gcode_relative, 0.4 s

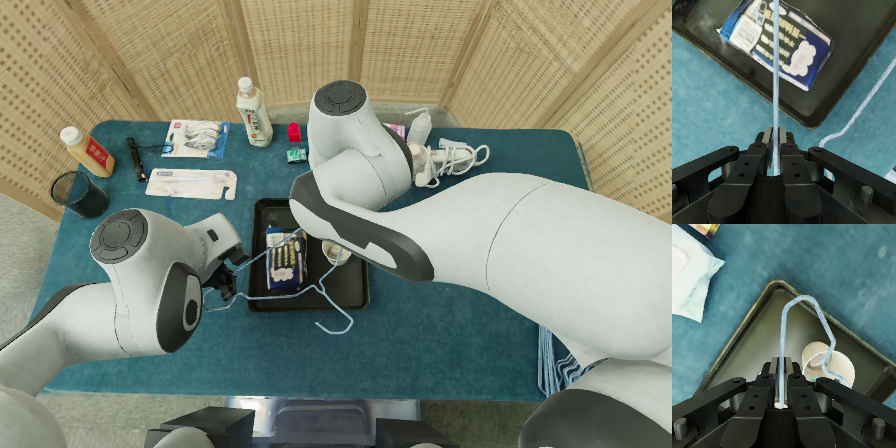R 542 -28 167, 0 0 -100, -77 -64 0, 5. L 366 181 159, 9 -10 -99, -77 -64 0, 5. Camera 217 -39 882, 35 1 -94, 6 -100 1

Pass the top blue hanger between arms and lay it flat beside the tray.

T1 G91 G1 X0.1 Y-0.2 Z0.7 A0.0 B0.0 C0.0 S29.9
T2 G91 G1 X-0.5 Y-0.7 Z0.2 A0.0 B0.0 C0.0 S0.0
